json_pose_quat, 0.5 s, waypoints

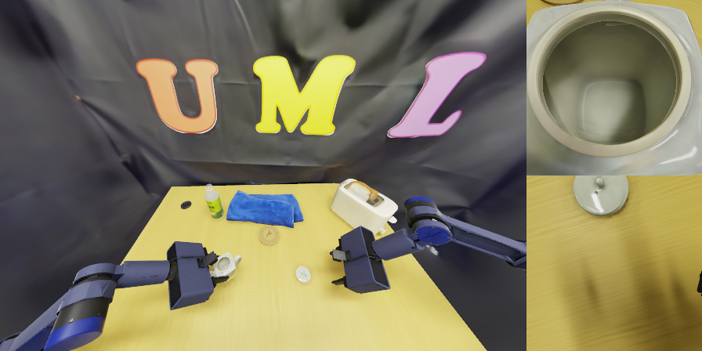R 546 -236 111, 10 36 -93, 96 -26 0, 82. L 535 135 130, 30 -58 -75, -85 -52 6, 63. Base. Camera 359 -1 651, 78 0 -63, 0 -100 0
{"right": {"position": [0.546, -0.236, 0.111], "rotation": [0.116, -0.780, -0.596, -0.151], "gripper": 0.082}, "left": {"position": [0.535, 0.135, 0.130], "rotation": [0.195, 0.821, -0.452, 0.291], "gripper": 0.063}, "base": [0.000, 0.000, 0.000]}

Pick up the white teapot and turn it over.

{"right": {"rotation": [0.115, -0.781, -0.596, -0.151]}, "left": {"position": [0.579, 0.100, 0.144], "rotation": [0.305, 0.890, -0.203, 0.272], "gripper": 0.048}}
